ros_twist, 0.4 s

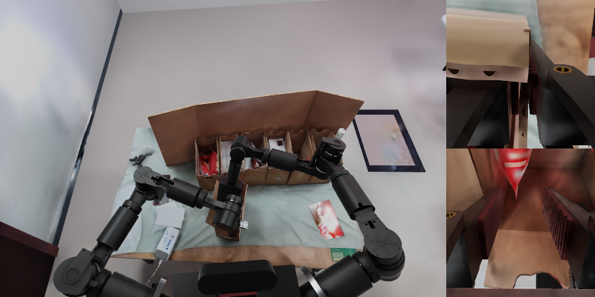R 284 20 135, -39 20 -90, -31 -95 -7, 35. L 233 -21 115, 0 0 -100, -98 19 0, 5. Camera -102 14 1300, 55 -1 -84, -6 -100 -3

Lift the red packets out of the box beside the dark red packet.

right_twist: {linear: {x: -0.007, y: 0.006, z: -0.047}, angular: {x: 0.00, y: 0.00, z: 0.00}}
right_gripper: {position: 0.036}
left_twist: {linear: {x: 0.003, y: 0.001, z: 0.004}, angular: {x: 0.00, y: 0.00, z: 0.00}}
left_gripper: {position: 0.000}
